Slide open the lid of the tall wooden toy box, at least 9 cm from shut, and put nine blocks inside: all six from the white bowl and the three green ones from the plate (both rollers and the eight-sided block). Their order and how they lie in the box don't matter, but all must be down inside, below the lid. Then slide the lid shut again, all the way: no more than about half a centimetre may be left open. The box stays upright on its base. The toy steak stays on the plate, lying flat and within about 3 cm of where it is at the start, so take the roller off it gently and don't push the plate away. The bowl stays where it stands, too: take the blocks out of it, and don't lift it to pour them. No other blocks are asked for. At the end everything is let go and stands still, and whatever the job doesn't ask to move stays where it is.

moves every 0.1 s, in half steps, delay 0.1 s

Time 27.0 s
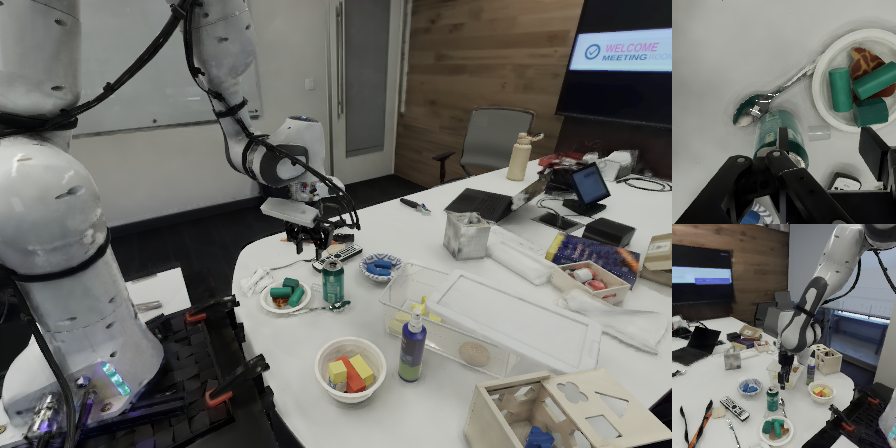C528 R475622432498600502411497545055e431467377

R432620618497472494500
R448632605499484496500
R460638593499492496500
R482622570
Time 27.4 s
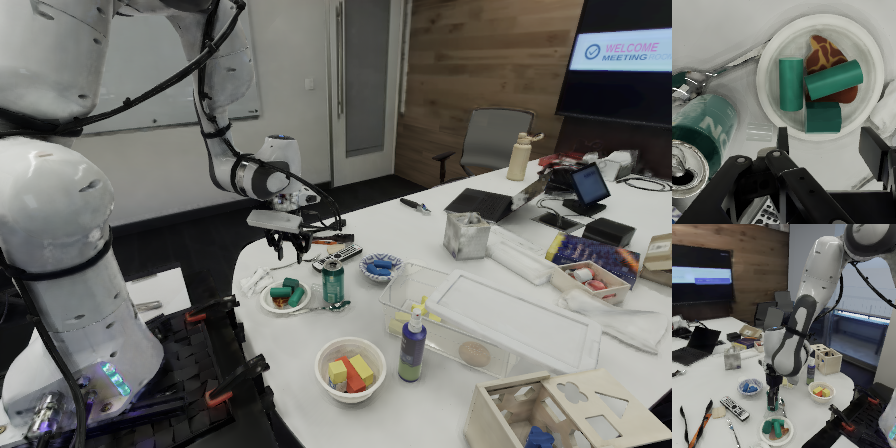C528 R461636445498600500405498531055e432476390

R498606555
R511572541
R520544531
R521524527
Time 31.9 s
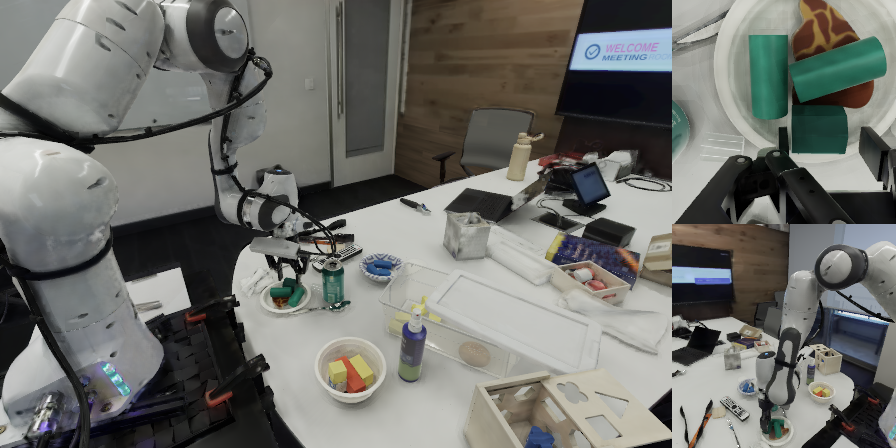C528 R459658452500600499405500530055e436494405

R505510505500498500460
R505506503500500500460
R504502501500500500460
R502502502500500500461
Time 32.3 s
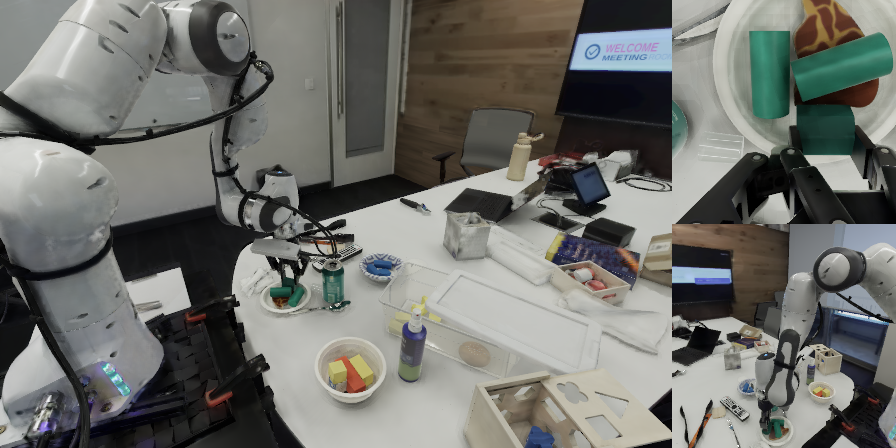C528 R459659453500600500405500530039e436495406

R502502500500500500461
R502502500500500500461
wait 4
R496480491
R491458481
R490422479
R488388478
R496346468
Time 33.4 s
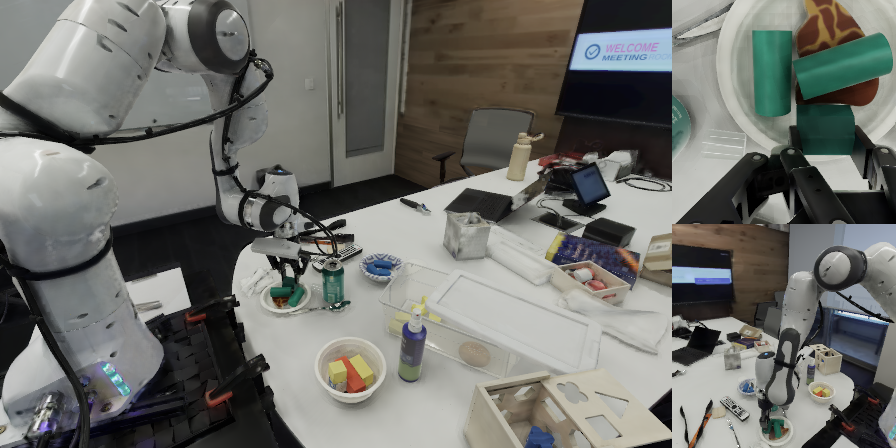C528 R460657453500600500405500530039e436493404

R502318455
R524308431
R543310411
R566332393494508503490
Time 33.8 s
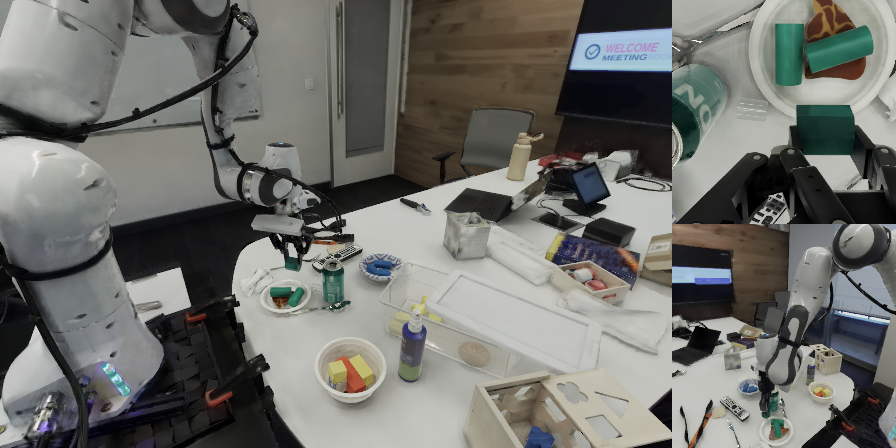C528 R465637452501600502405501530039e433480394

R579352386495516505490
R588380379493530505490
R592400378491540508490
R592418376491554508490
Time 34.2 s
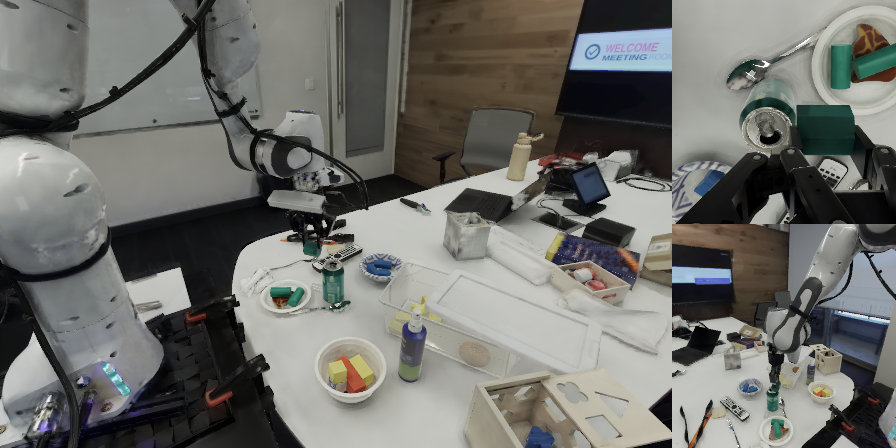C528 R482618438502600500408502539039e432468378

R590430380492564510490
R593442384492576512490
R594450388494584513490
R596458391495590515490
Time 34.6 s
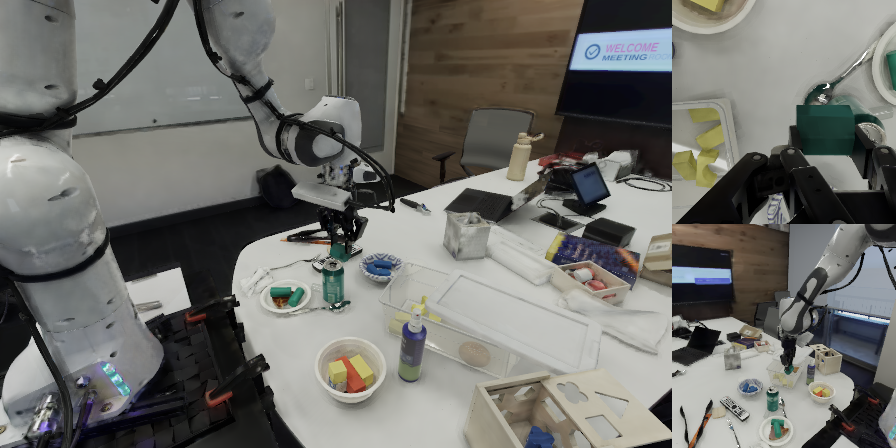C528 R501610419499600495423502564039e434465370

R599466395495596515490
R602476398495598517490
R604488402497600517490
R607496406499598518490
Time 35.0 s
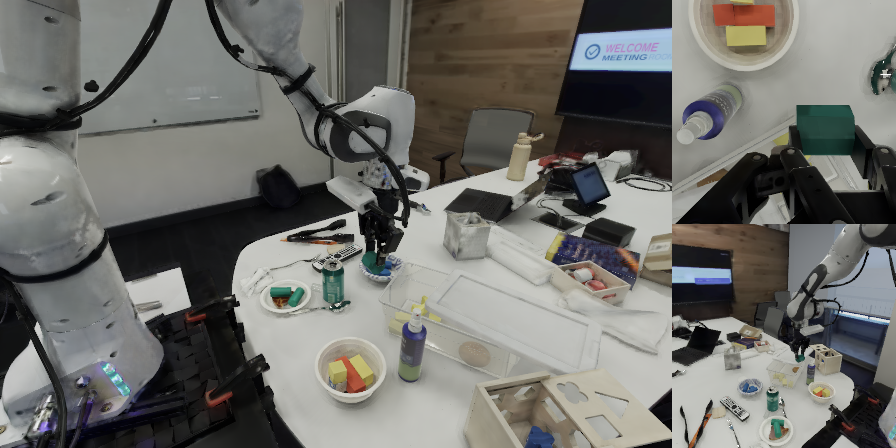C528 R520605400492600495460501592039e439466366

R609502407499598518490
R614506411501594518490
R617510414503592518490
R619514416505584517490
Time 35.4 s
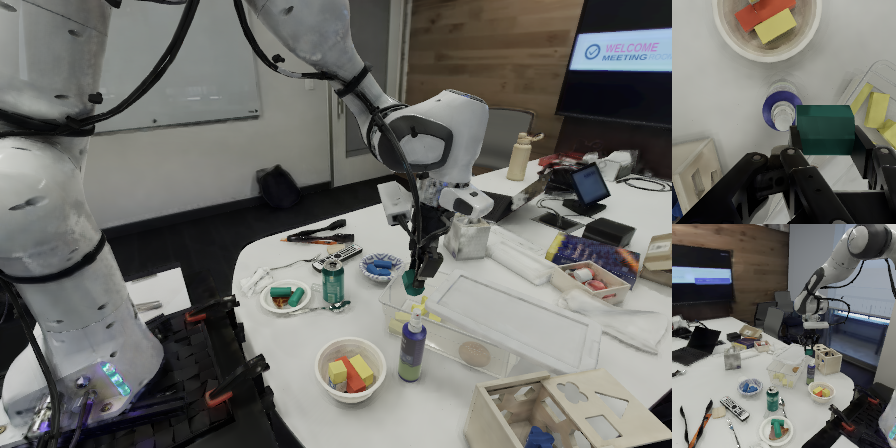C528 R538606381486599500506501600039e450473364

R621516417505578515490
R624518419507566515490
R626520421506558513490
R628524422506544511490
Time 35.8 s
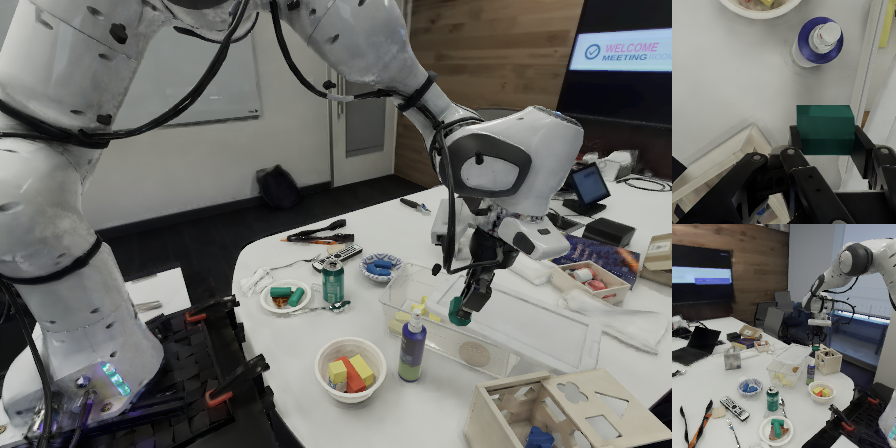C528 R557609363483598507542501591039e464484361

R632528421506532509490
R626528431505520507490
R617528440505514507490
R595522465505508505490
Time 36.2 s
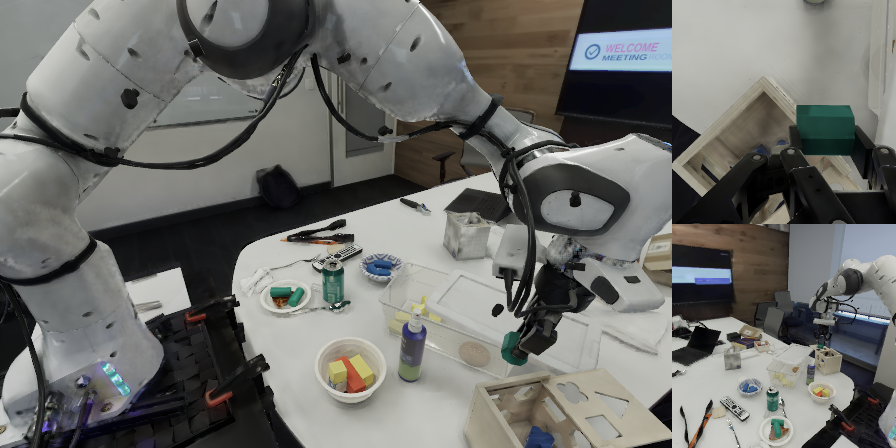C528 R574614346482598510554501584039e476501353

R578514484505506505490
R552502509507506503490
R533492525507506503490
R518482533505506503490
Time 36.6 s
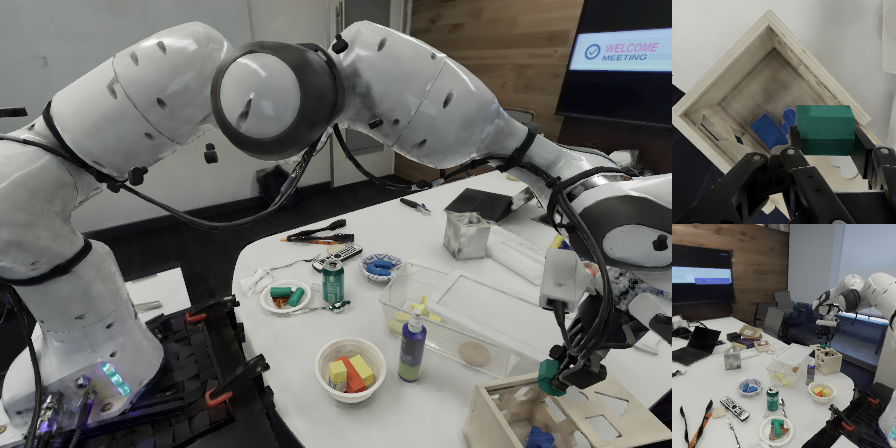C528 R584619337481598511555502583039e483518346

R509476537505506503490
R504474536505506503490
R500474533507506503490
R499478527505504503490
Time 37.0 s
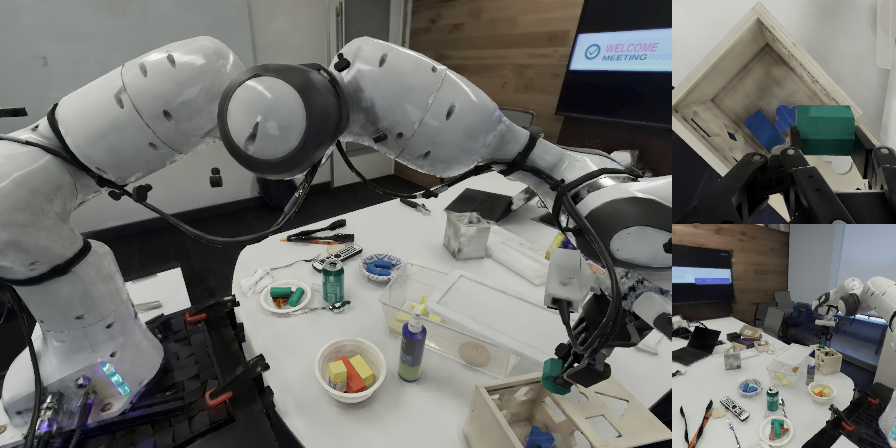C528 R586619339481598511556501583039e483522345

R497486517
R497494509
R497500505
hold
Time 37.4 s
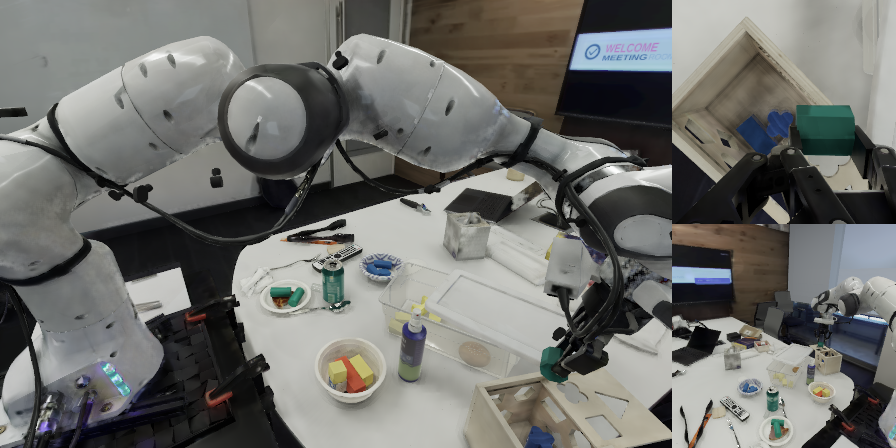C528 R586617342480597513557500582039e483522345

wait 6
R480502481496500501490
R463502466490498502490
R438502440474494505490
R417496421461490507490
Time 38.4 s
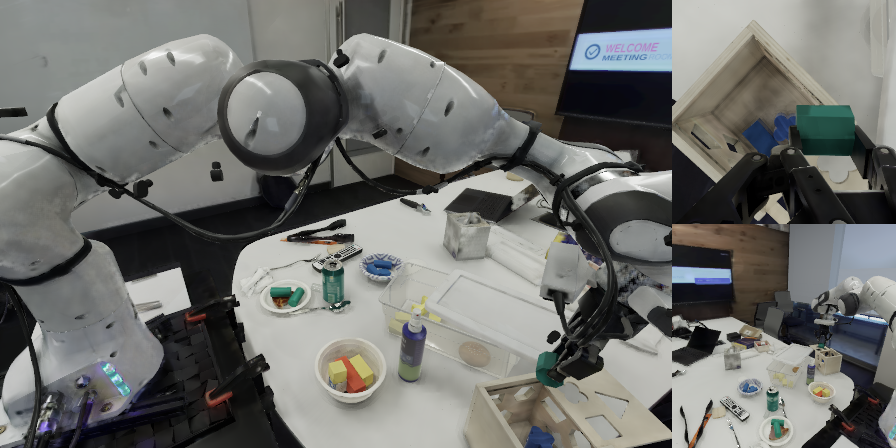C528 R584619340478597511558503582039e483520346

R415496424462488505490
R420496437470488503490
R448516461482492501490
R477534476490494500490
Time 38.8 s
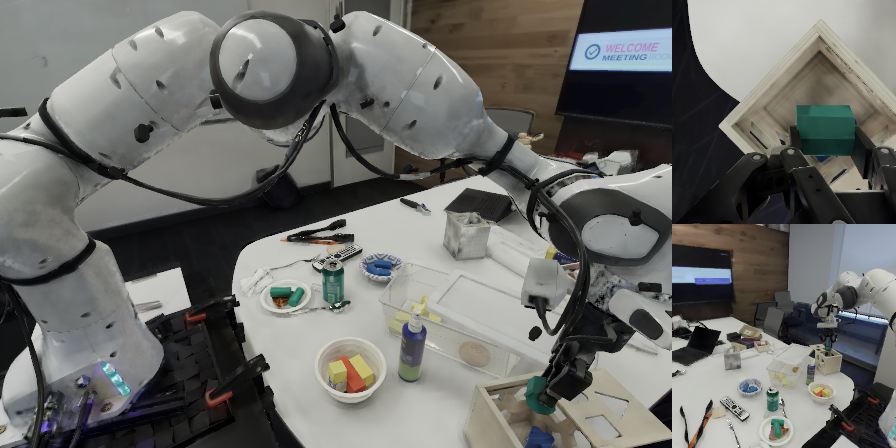C528 R575621330475597495555518581039e481512352

R497556484494494499490
R510572486496494499490
R512584488495492497490
R516588489497494496490
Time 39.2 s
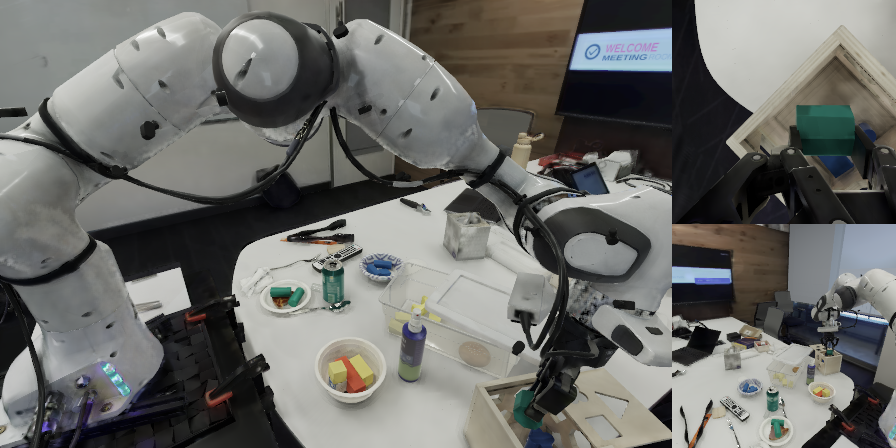C528 R571628329473596493555521581039e481513353

R519584491497494496490
R521576490499496496490
R521568490499496494490
R520562488499496494490
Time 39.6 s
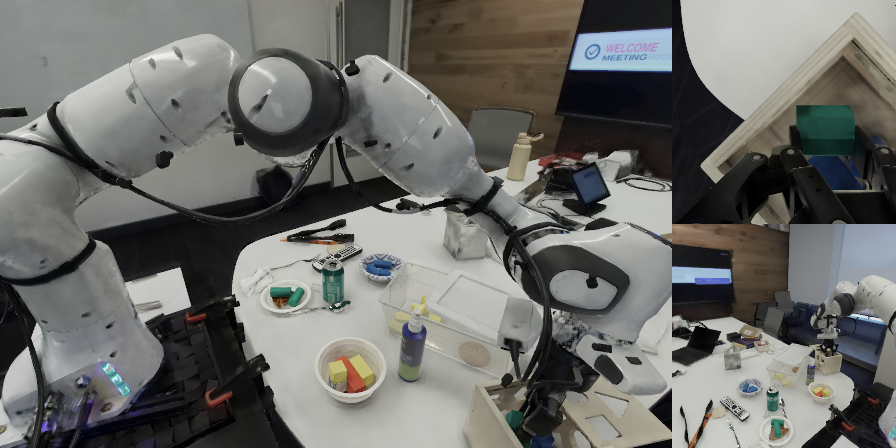C528 R570640329473596492554522581039e483521353

R517554491499498494490
R516548497501498494490
R512528498501498494490
R508510497501498494490
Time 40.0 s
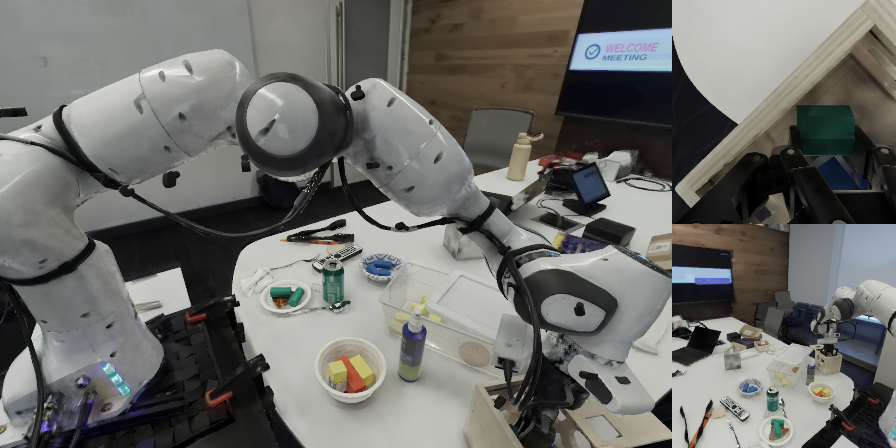C528 R569648328473596491553523582040e483525352

R508500497
R508498497
R506498499
R506496499
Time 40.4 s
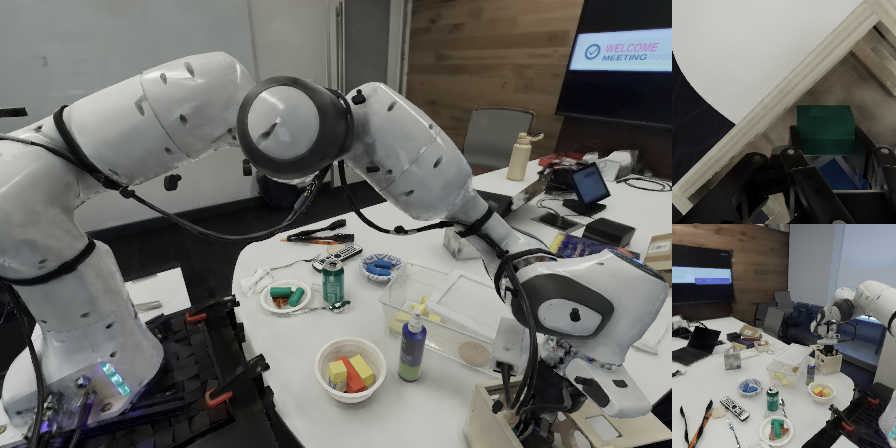C528 R570649328474596491553523582040e483526352

R506496499
R506496499
R504496499502498498514
R500496500502498500507
R500494500502498500507
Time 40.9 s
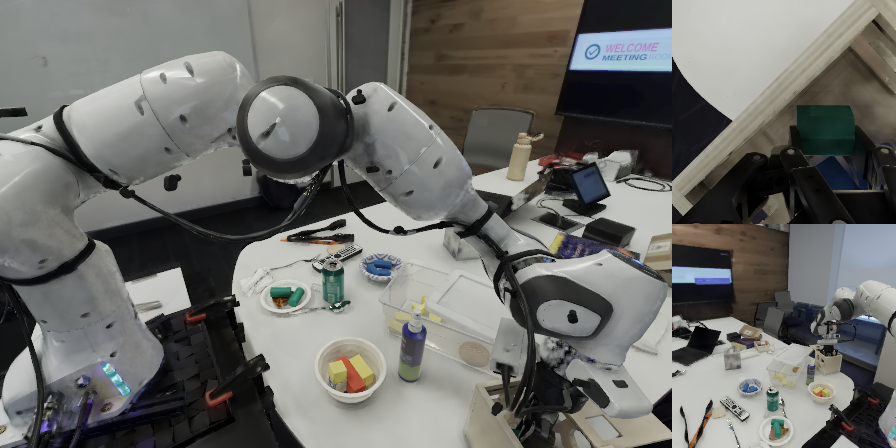C528 R570649327475596491554522582043e483526352

R500496498
R497498496
R497500496
R497502496
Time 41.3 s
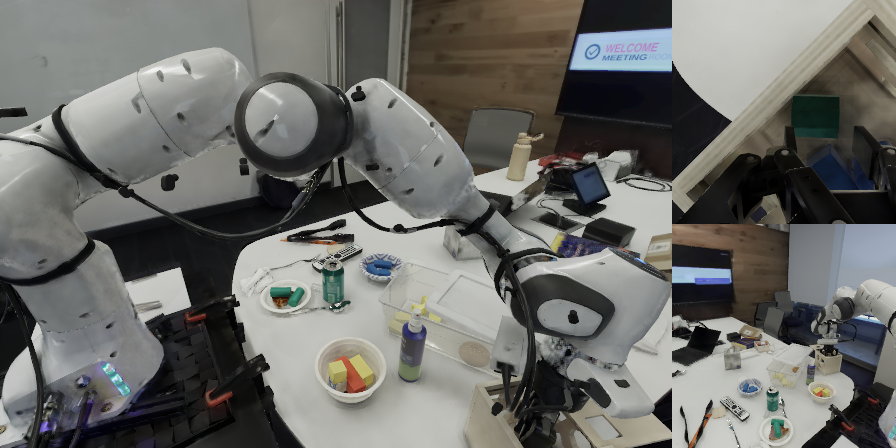C528 R571648328476597492554520582046e483525351

hold
hold
hold
hold
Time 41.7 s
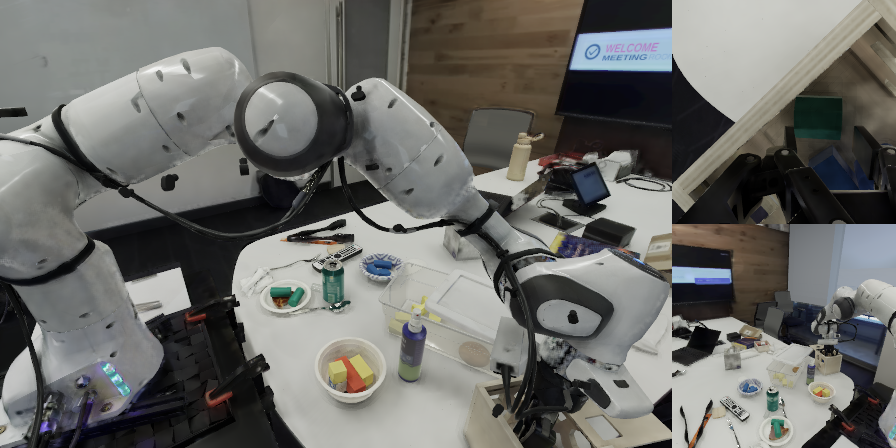C528 R570648327475597491553521582046e483524351

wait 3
R494478501
R488454500
R486422500
R485396505
R483374507
R475362507
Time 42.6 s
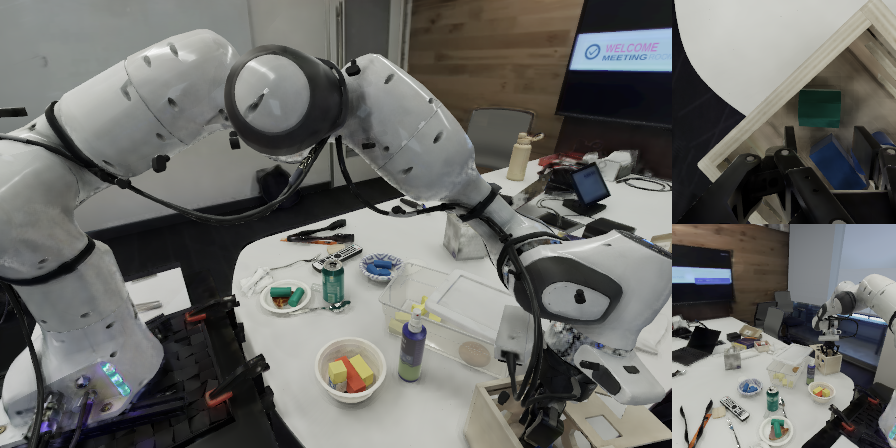C528 R571639327477597492553520583046e482517352

R445350520
R418344531499500506500
R385360551501492504500
R362376567502482502500
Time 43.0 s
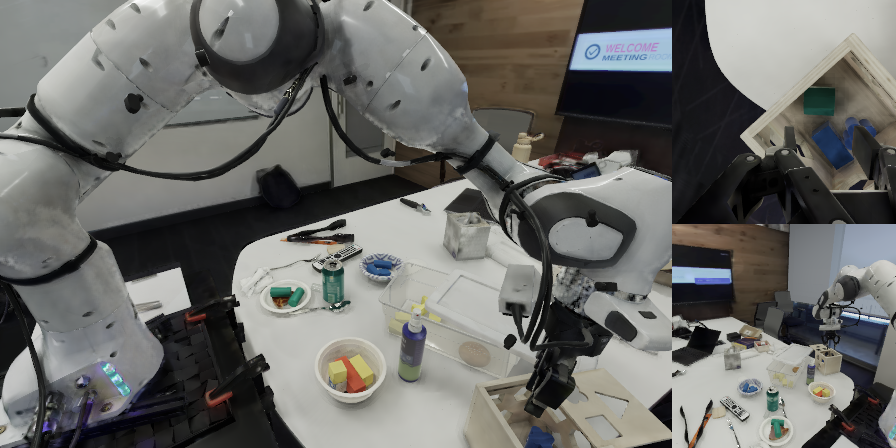C528 R568619329478597491552520583046e475501355

R337408578506466497500
R326434582506454491500
R312464583510440488500
R303484582514432485500
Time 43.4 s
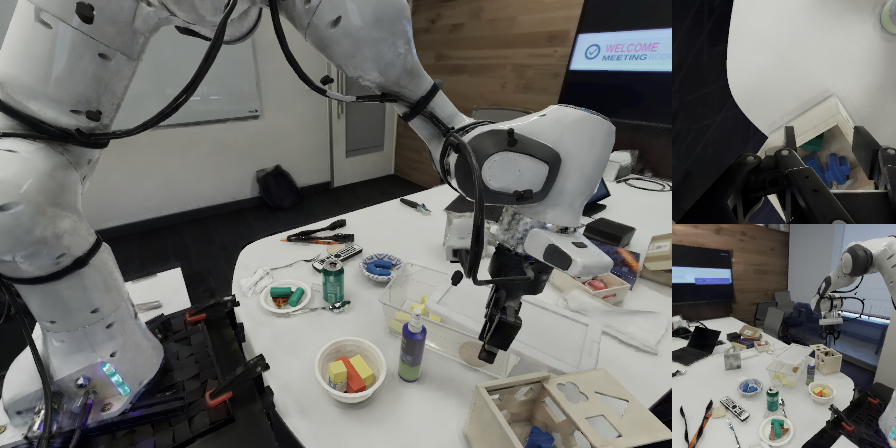C528 R550605341482598488536518592046e460480359

R303508580518428485500
R309524577522424486500
R322550573522428488500
R337568566520432488500
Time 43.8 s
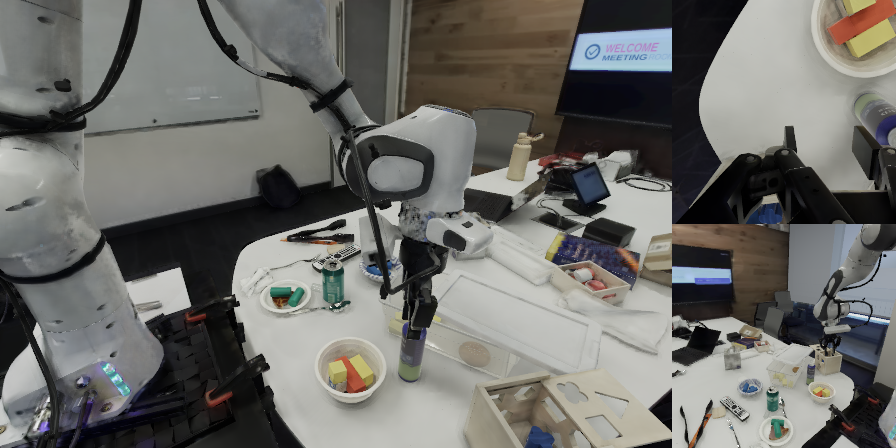C528 R524609354493599490499510600046e442465357

R363596553517442491500
R384618545515454493500
R418630529511472496500
R447642511506486497500
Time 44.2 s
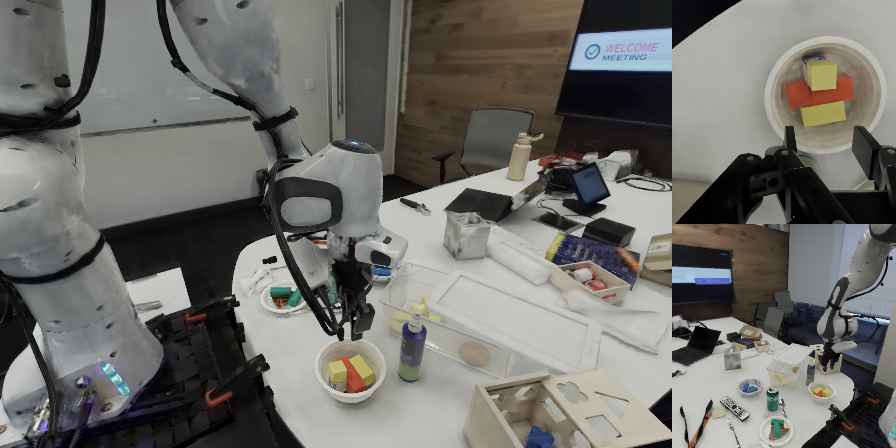C528 R501622366499600498466501594046e439464356

R477628498
R497612492
R510578490500508500500
R521548490500510500500
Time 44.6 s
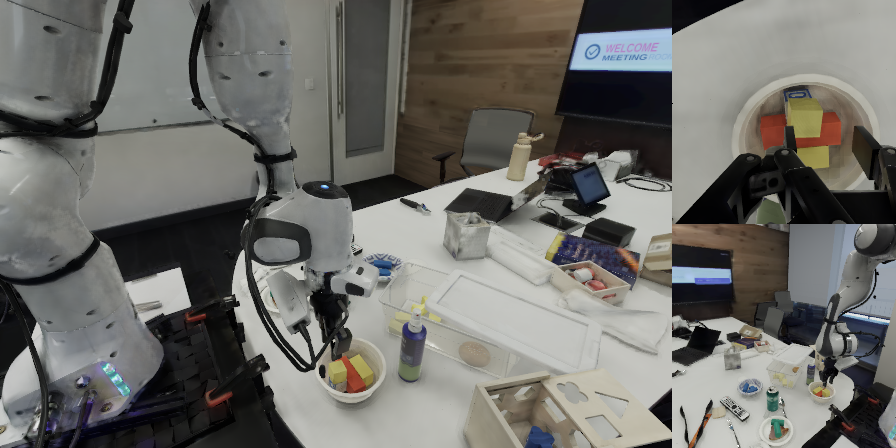C528 R492638368500600500459500591046e451471359

R525528490500510500500
R525516490500508500500
R523512490500508500500
R521512490500508500500
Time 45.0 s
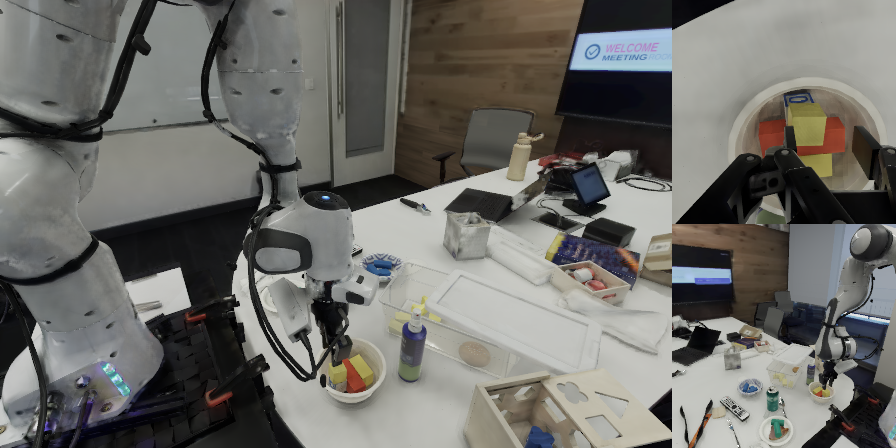C528 R493641368500600500460500592046e455475359

R517512491498508500500
R511512492
R503508495
R501504496
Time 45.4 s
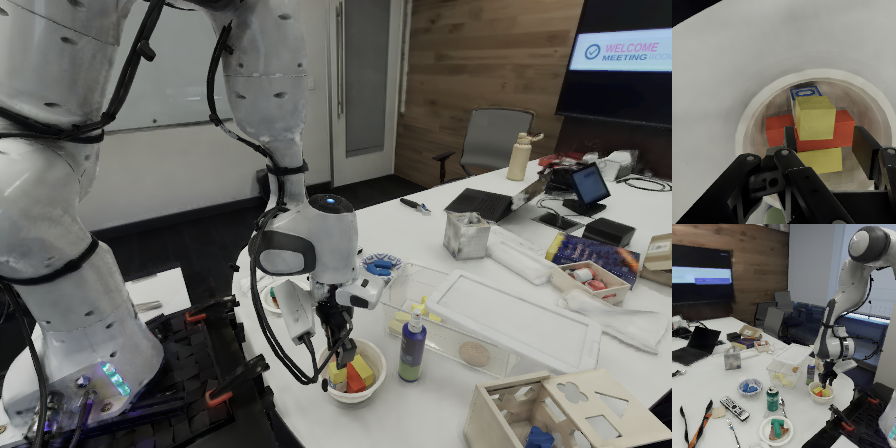C528 R495642367501600500463500593046e456476359

hold
hold
R496496503
R496496503
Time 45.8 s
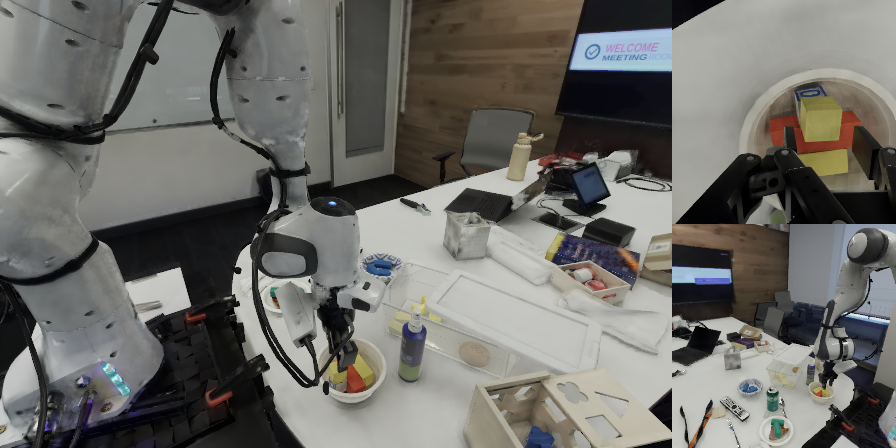C528 R496643366501600499463501593046e457477360

R496496503
R496496501
R496496499
R498496498
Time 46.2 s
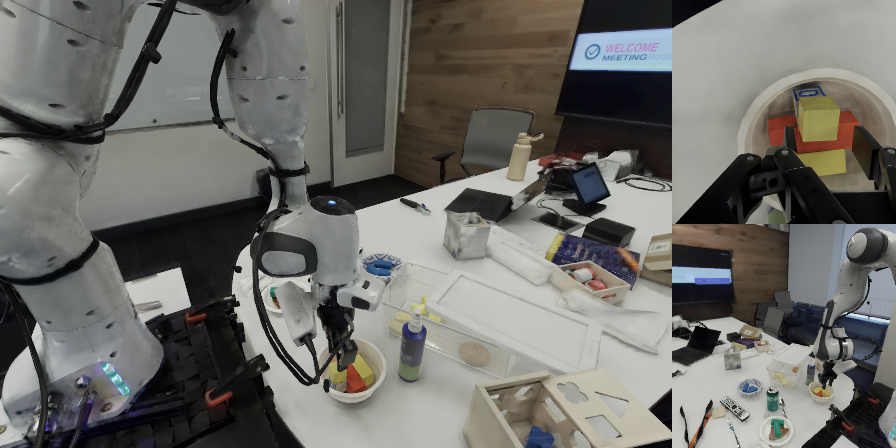C528 R496643367500600499463501593046e457477361

R498496500
R498496500
R498496500
R498496500
R498496500
R498496500
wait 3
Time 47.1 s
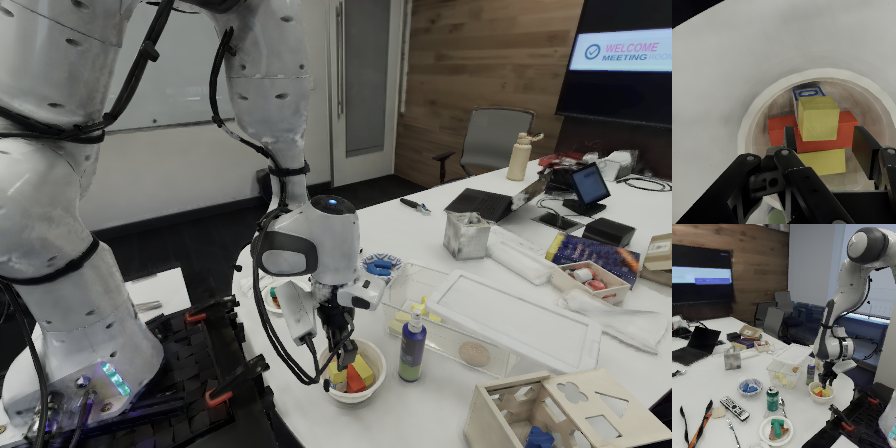C528 R496643367500600499463501593046e457476360

hold
hold
hold
hold
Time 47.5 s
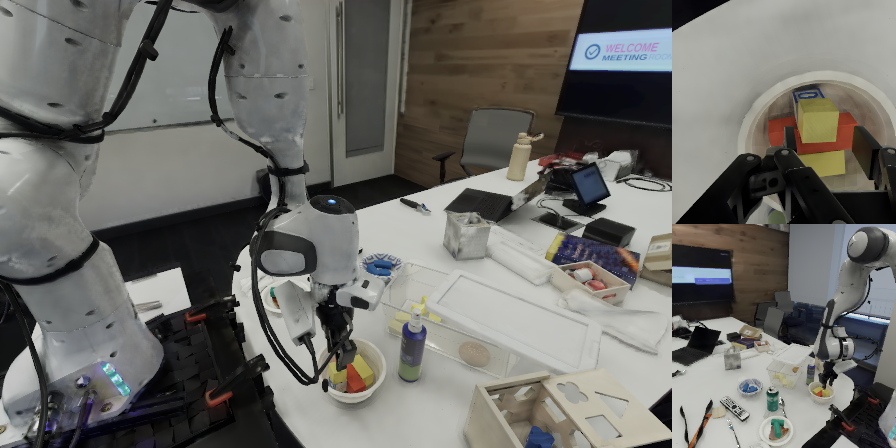C528 R495643366500600499463501593046e456476360

hold
R507512503502498500507
R513524506502498500507
R513536504
R513548504
R513558504
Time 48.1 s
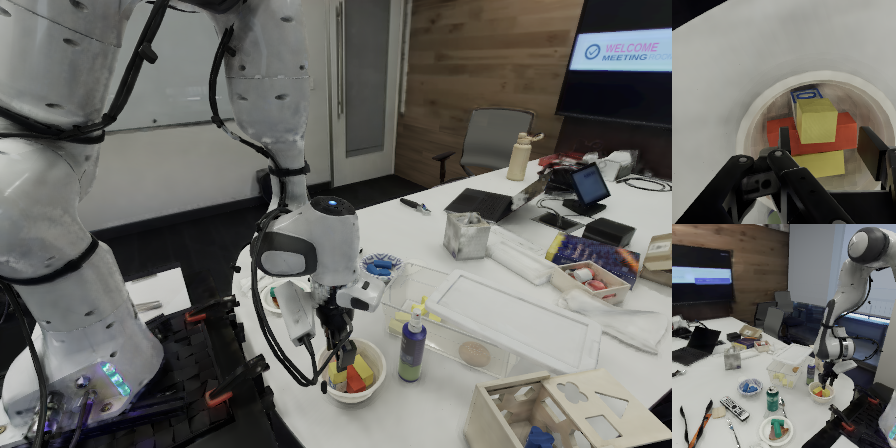C528 R495643367499600500464500593053e457477359

R515562503
R510550500499494496500
R504534499499494496500
R506524499499494496500
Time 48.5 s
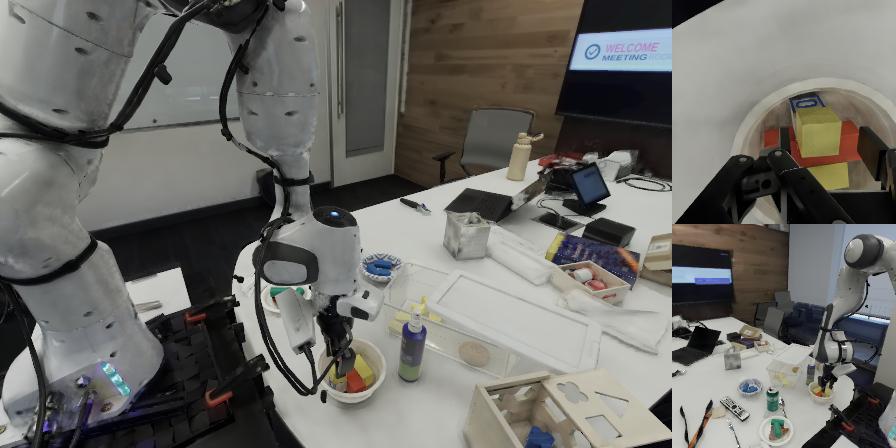C528 R494648367498600500465499594053e461480359

R508516501499494496500
R510514500499494496500
R510514500499494496500
R510514500499494496500
R510514500499494496500
R510514500499494496460
R508514501499494496460
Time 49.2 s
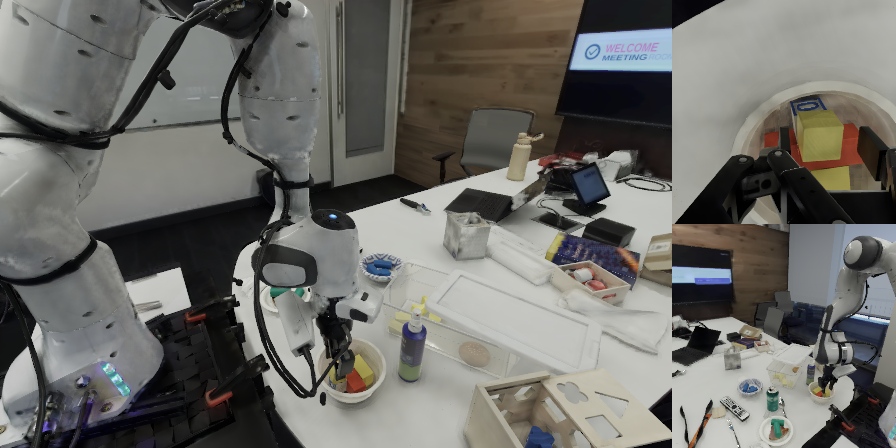C528 R494649367499600500464500593051e462482360

R506512501500496498460
R504506499500498500461
R502502500500500500471
R498502498500500502471
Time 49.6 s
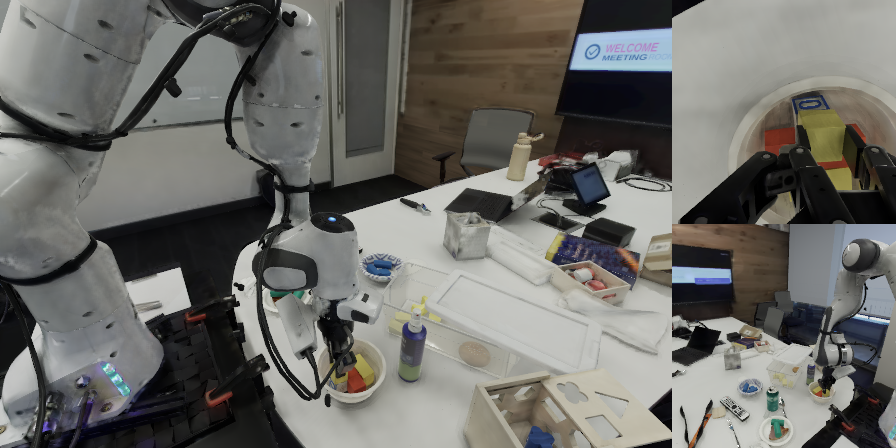C528 R496650367500600500462500593029e463483360

R498502498500500502471
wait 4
R487478496
R477456494
R478416492
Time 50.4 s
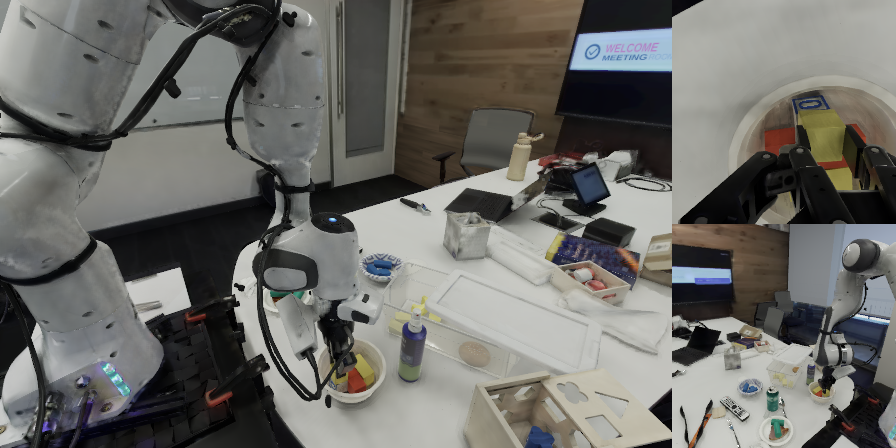C528 R496651367500600500462500592029e463482360

R480376491
R517346483500502500490
R545332480
R592346471505518503490
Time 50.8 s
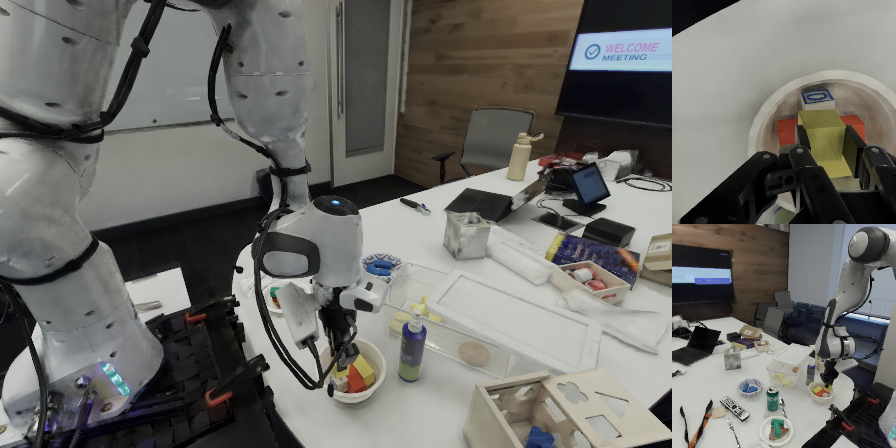C528 R498640364500600499462501592029e455475359

R626370467507536507490
R651404459512558510490
R664434452513572514490
R666460450517584515490
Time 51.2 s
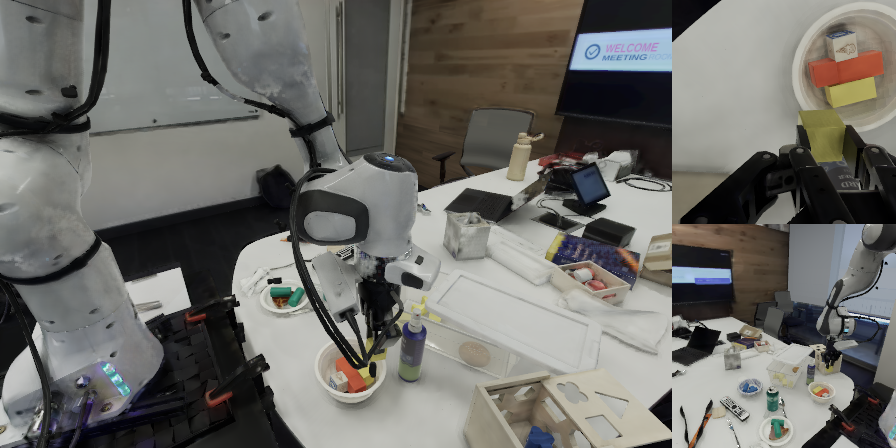C528 R516621356498600502477497597029e446467354

R668482454521594517490
R673498457523596514490
R678506460525594514490
R682508463522584510490
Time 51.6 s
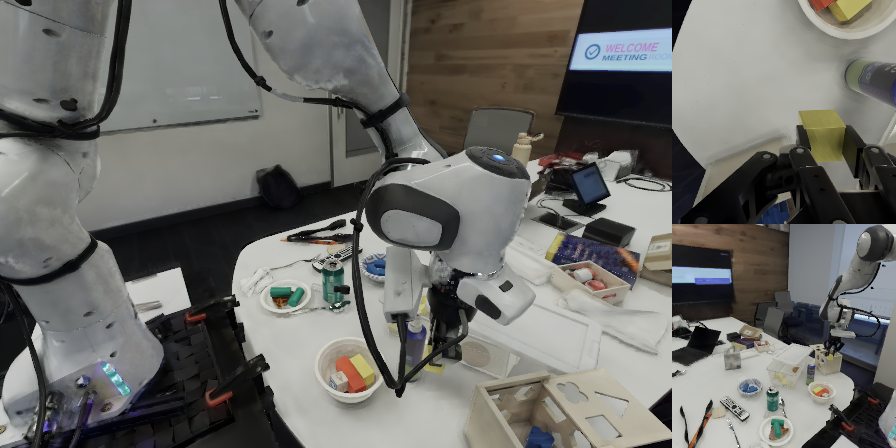C528 R540617345495599513522488597029e456474350

R687508465521574506490
R680506470515552505490
R670506476513536504490
R642502489509520503490
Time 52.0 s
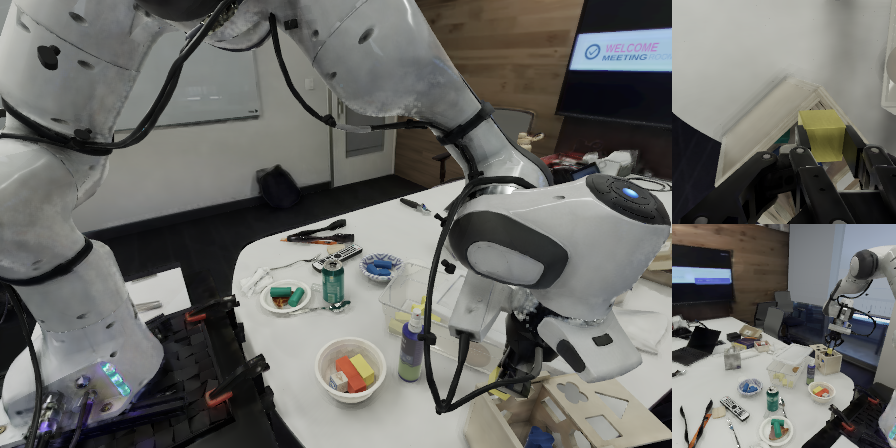C528 R563618334498598522552482583029e469487345

R616500502506512501490
R578496516506508501490
R552492527506506501490
R532486531506506501490
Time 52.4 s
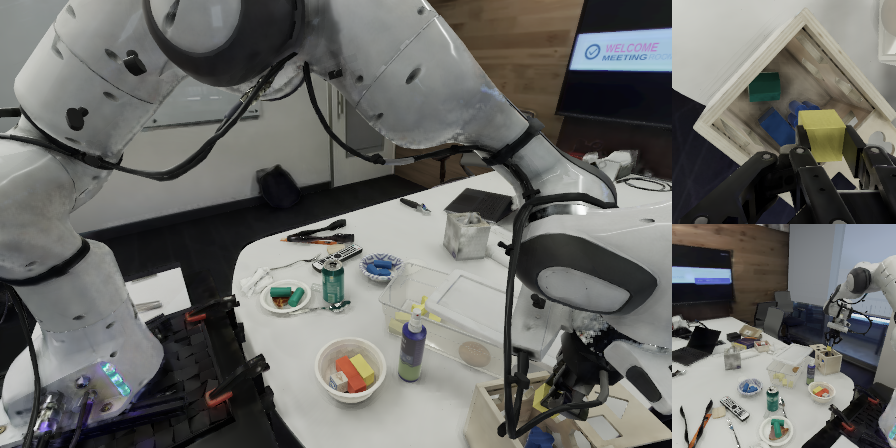C528 R577620329499597523556482580029e476499342

R520482533506506501490
R516480532506506501490
R512478532506506501490
R511482528504504501490
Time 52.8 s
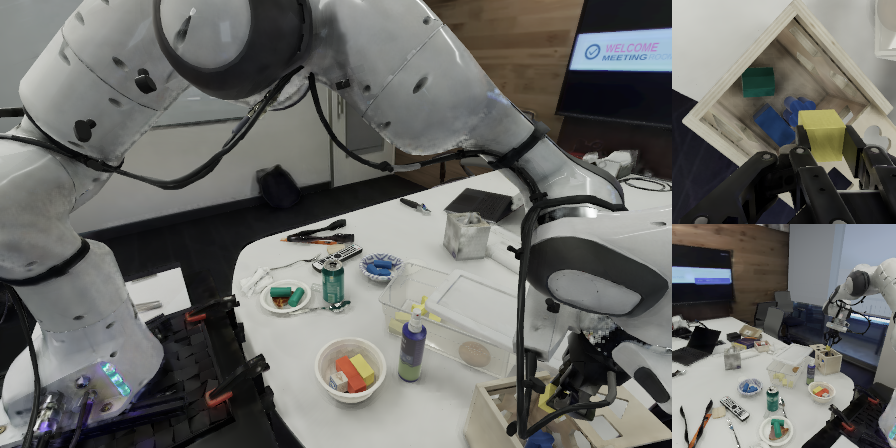C528 R580620330499597524557481580029e477501342

R506488521
R502496512
R499500504
R497502496
